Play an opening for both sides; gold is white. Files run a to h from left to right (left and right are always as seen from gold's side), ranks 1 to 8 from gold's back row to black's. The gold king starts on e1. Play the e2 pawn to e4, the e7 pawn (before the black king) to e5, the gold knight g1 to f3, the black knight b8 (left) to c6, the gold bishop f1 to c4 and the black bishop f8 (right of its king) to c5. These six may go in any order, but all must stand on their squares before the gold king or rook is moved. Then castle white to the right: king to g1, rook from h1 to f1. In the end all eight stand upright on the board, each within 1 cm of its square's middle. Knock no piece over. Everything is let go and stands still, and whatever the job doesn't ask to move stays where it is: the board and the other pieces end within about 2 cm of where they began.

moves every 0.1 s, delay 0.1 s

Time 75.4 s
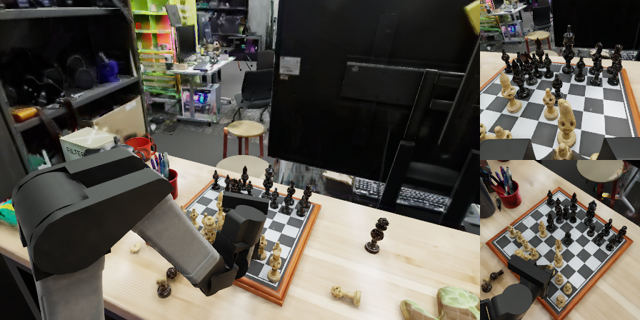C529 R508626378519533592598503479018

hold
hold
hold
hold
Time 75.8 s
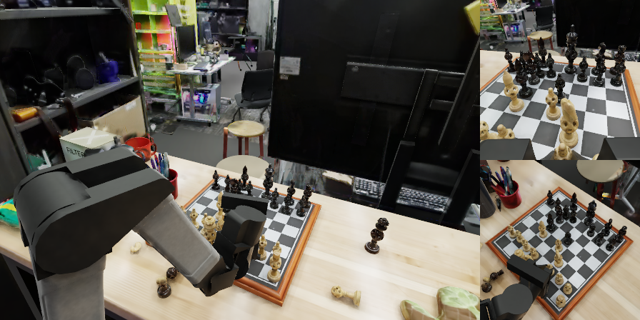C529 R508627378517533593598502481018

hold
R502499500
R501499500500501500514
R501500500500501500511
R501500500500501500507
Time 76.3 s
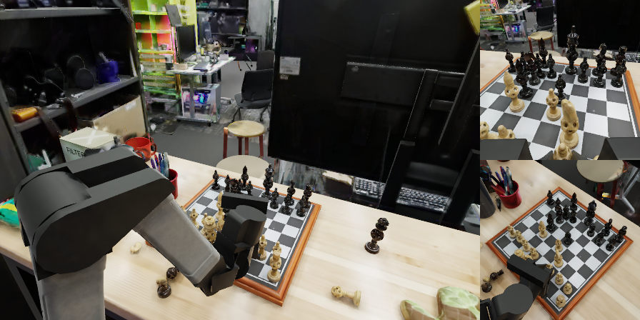C529 R508626379517532593598502481021

hold
hold
hold
hold
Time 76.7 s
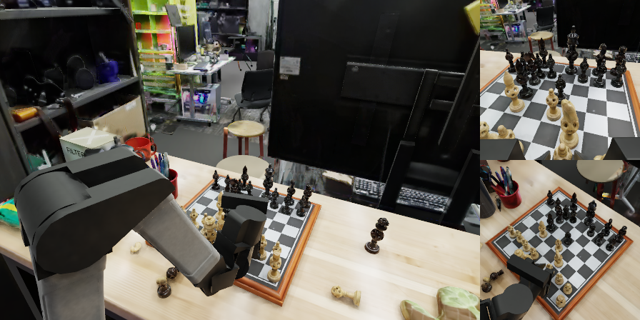C529 R508626379517532593598502481028

hold
R502497495501501499505
R503493491502501498505
R503492484
R500492479
R496491475500501503500
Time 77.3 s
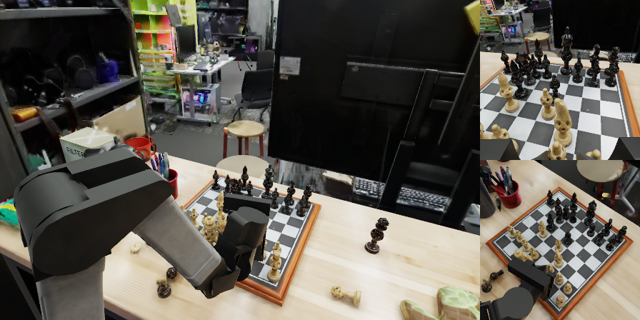C529 R510626376520531593598501479033

R493491475497502508500
R492491476491506517500
R490492476486510526500
R490488481481517534500
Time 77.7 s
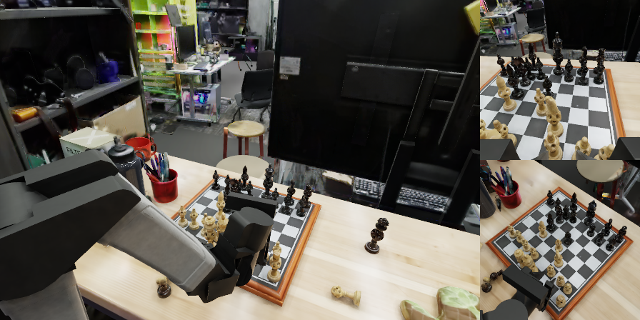C529 R511621370523534591596505474033

R491485482477523538500
R489492483470529542500
R484502482465533545500
R478506483462536542500
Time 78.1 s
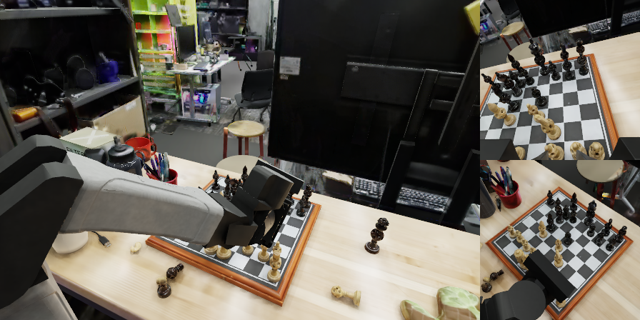C529 R515608371529553580584525453033

R475509480459538539500
R470507478459538532500
R470500479460538525500
R468499480463534517500
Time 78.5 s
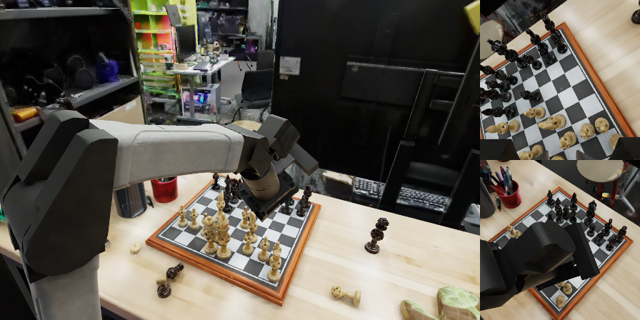C529 R513604374528579554559530425033

R467499481465531512500
R465502480471526508500
R466503480475521505500
R468504481482515503500
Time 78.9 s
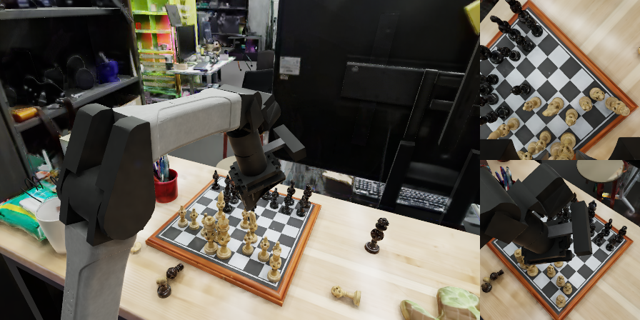C529 R505600377529594521532511406033

R472504485487510502500
R479507487492507502500
R485509490494505502500
R490508491496504501500
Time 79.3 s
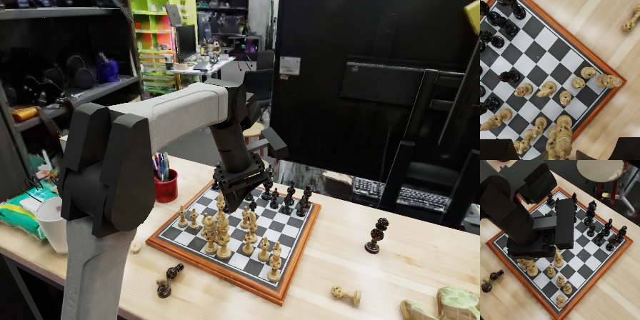C529 R497601376529595509524502403033

R492506491496503501500
R493504492497502501500
R494502493
R494502493
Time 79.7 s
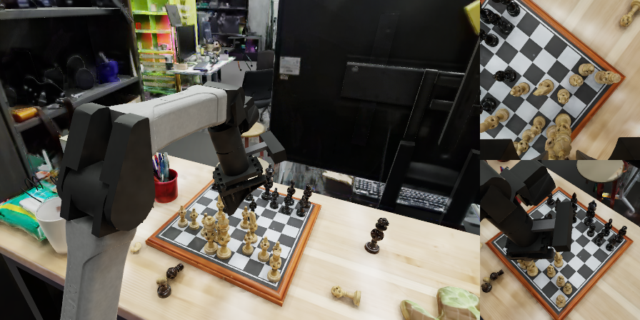C529 R497602375528596507522500402033

R494502493
R495501494
R496498495
R498497497
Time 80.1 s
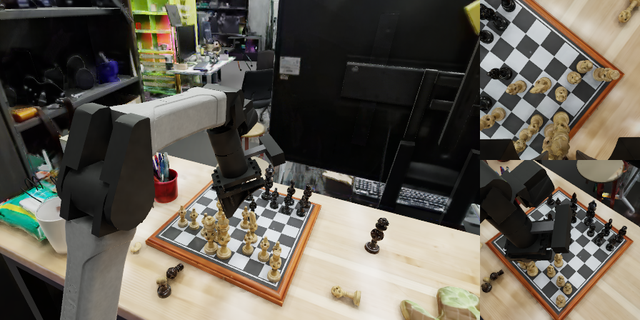C529 R496603374527596505521499402033

R499496498
R499496499
R500497499
R500498500
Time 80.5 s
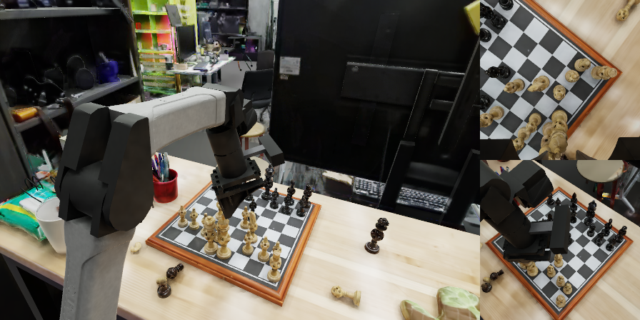C529 R495603373527596504521498402033

hold
hold
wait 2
R499508501500499500506
R497515501500499500506
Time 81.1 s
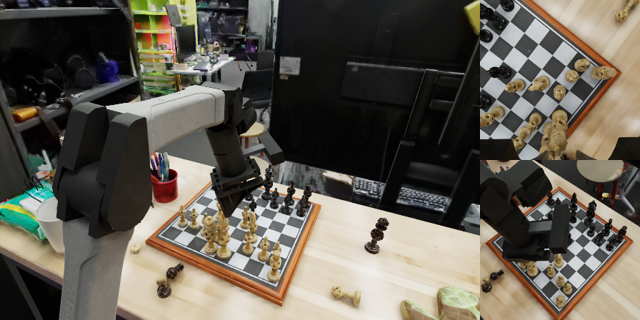C529 R495602373528596504521498402034

R497522502
R499524505
R503518508503500498500
R505513510504501498500
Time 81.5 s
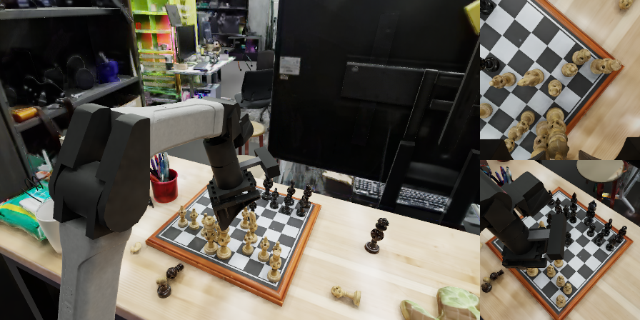C529 R493609371526597501522495403039

R505506510505501498500
R504504509504501498500
R503502506503500498500
R503500506503500498500
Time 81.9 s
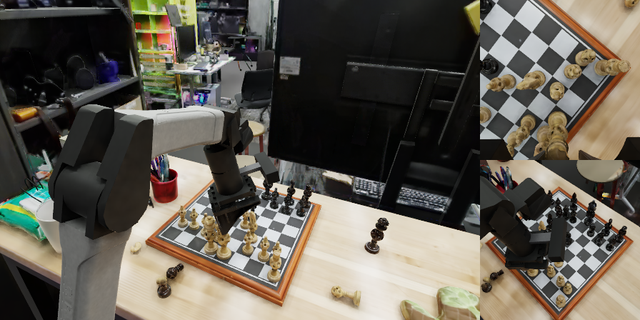C529 R493613372526596502522496402039

R503499505
R503498505
R502498505
R502498504
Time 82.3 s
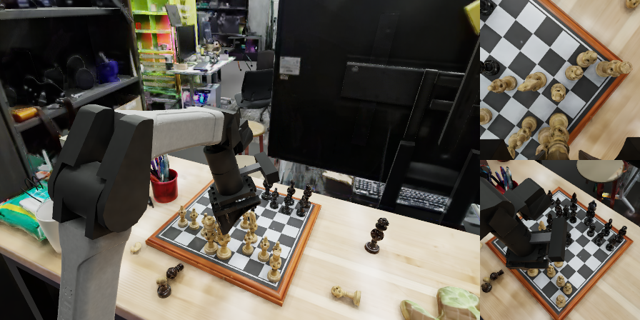C529 R494613373527596503522497402039

R501499503
hold
hold
hold
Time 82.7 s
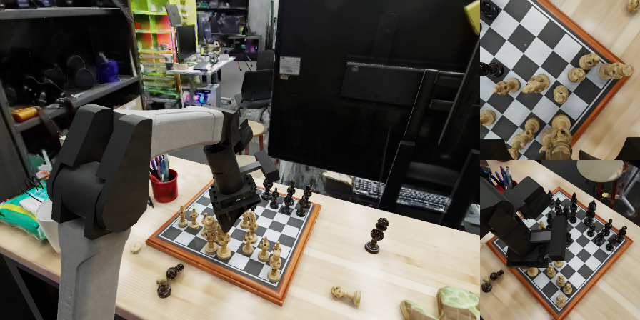C529 R494613374528596505522498402039

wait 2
R500500499500500501495
R500500499500500501495
R500500499499500501490
R500500499499500501490
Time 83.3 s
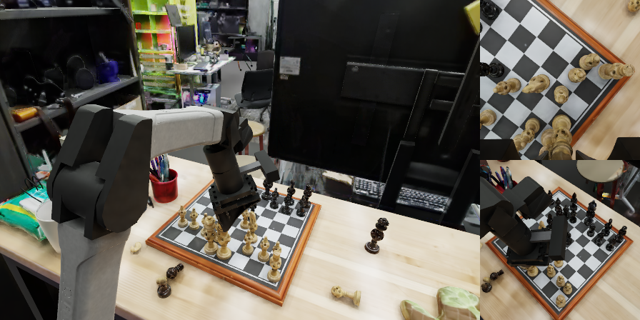C529 R494613374528596505522498402030

R500500499500500501490
R500500499500500501490
R500500499500500501495
R499500500500500501490
